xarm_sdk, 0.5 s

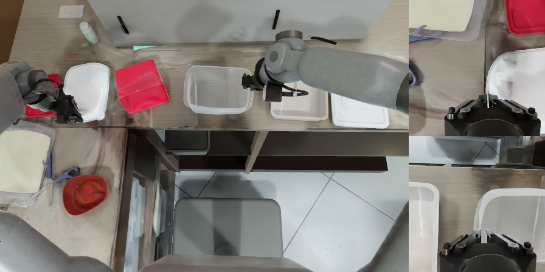R 567 -68 83, 25 20 -95, -4 98 20, 10. L 474 488 53, 0 0 -100, 100 1 0, 5. Camera 148 4 918, 30 7 -95, 2 -100 -7
right.set_servo_cartesian([567.0, -68.3, 83.1, 168.4, 14.8, 179.2])
right.set_gripper_position(96)
left.set_servo_cartesian([473.7, 487.7, 52.7, 179.8, 0.0, 90.7])
left.set_gripper_position(52)

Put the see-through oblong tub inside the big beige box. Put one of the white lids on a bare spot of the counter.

right.set_servo_cartesian([567.0, -68.4, 83.5, 168.4, 14.8, 179.2])
right.set_gripper_position(0)
left.set_servo_cartesian([471.6, 486.9, 59.0, 179.9, 0.2, 90.7])
left.set_gripper_position(0)
